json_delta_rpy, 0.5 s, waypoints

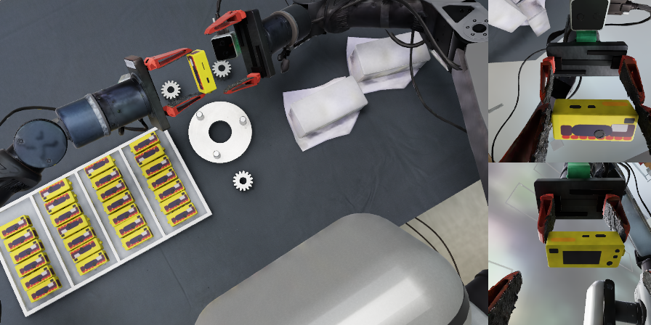R 454 -113 305, -13 88 45, -78 18 -59, 85. L 461 -61 308, -2 -96 -27, 79 -18 59, 60. Camera 217 8 919, 15 -10 -98, -55 -84 0

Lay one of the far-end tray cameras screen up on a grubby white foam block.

{"right": {"position": {"x": -2.5, "y": 29.0, "z": 6.9}, "rotation": {"roll": 0.6, "pitch": 0.5, "yaw": 0.1}, "grip": 1.00}, "left": {"position": {"x": -0.1, "y": -0.1, "z": 0.2}, "grip": 0.54}}
